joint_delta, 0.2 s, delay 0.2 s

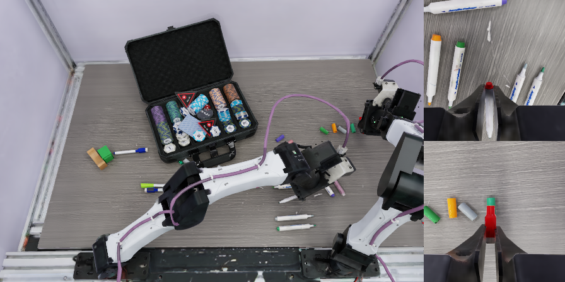R joints -25 100 58 -5 -18 -13, 405 -442 68, 72 1 -70, -6 -100 -8, 11. L joints -71 143 132 -51 2 0, 184 -230 67, 12 -46 -88, -95 -32 4, 8. Camera -159 8 951, 50 2 -86, -1 -100 -3

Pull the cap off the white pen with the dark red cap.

R484575539523498429489 L492526472552477504492
